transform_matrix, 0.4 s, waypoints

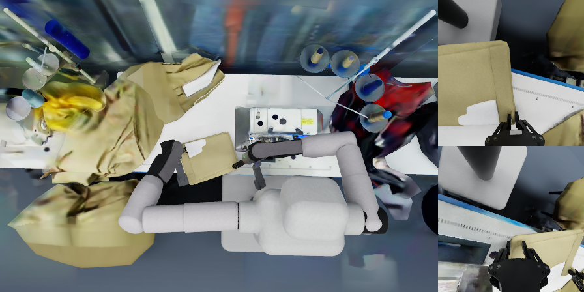R 201 166 23, -12 26 -96, -40 87 29, 27. L 257 455 26, 13 3 -99, -30 96 -1, 9. Camera 79 250 1416, 15 1 -99, 3 -100 0
right matrix: -0.910 -0.398 -0.117 0.201 -0.415 0.872 0.261 0.166 -0.002 0.286 -0.958 0.023; gripper: 0.027
left matrix: -0.947 -0.295 0.125 0.257 -0.293 0.955 0.033 0.455 -0.129 -0.006 -0.992 0.026; gripper: 0.009

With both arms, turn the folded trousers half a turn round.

right matrix: -0.910 -0.399 -0.116 0.202 -0.415 0.871 0.262 0.166 -0.003 0.287 -0.958 0.023; gripper: 0.000
left matrix: -0.947 -0.295 0.125 0.257 -0.293 0.955 0.036 0.457 -0.130 -0.003 -0.991 0.026; gripper: 0.000
